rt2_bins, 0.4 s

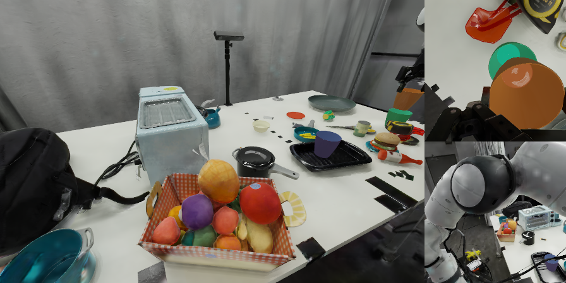R 441 -594 167, 2 1 -100, 81 59 2, 76. Camera 398 525 403, 67 -52 -53, -63 -78 -3

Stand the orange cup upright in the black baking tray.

0 137 169 145 127 129 128 150
